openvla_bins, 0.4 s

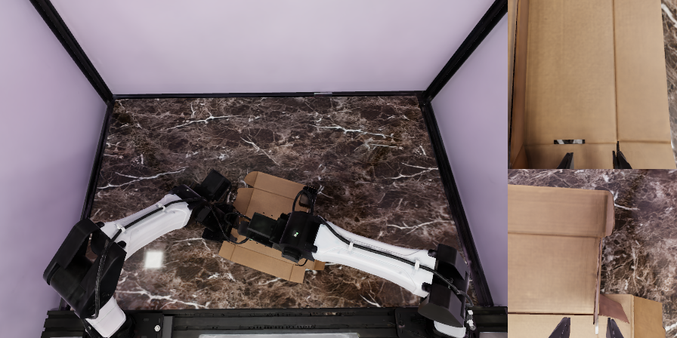R 123 143 796, 22 -6 97, 94 27 -20, 28. L -54 182 869, 48 51 72, -30 86 -41, 26. Camera 908, -1 -42 -91

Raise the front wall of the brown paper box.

138 180 110 113 140 32 79 128 128 128 128 128 128 72
